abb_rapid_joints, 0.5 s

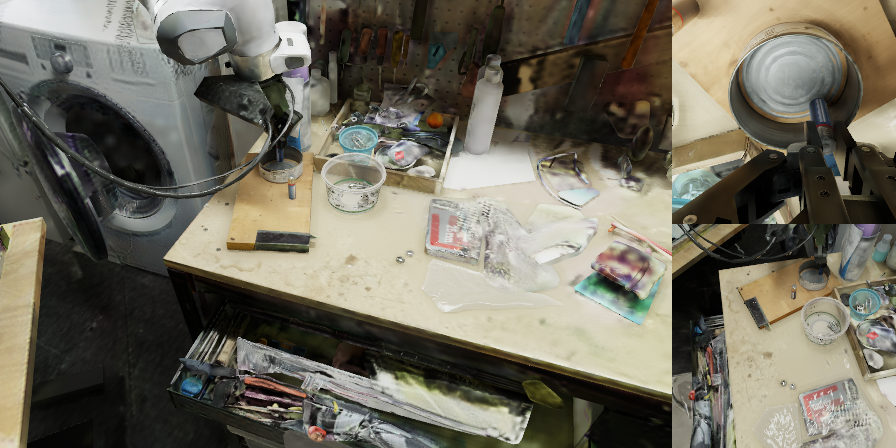R joints -4 18 10 -108 6 136 -35, 665 81 73, 16 12 -98, -58 81 1, 14. Camera 505 -723 617, 24 69 -68, 95 -32 1
MoveAbsJ [-4.3,17.8,10.2,-107.6,6.3,136.1,-35.3], vmax, fine, tool0;
g_MoveTo 14.2;

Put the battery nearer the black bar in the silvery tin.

MoveAbsJ [-4.4,17.7,10.3,-108.3,6.3,136.9,-35.9], vmax, fine, tool0;
g_MoveTo 0.3;
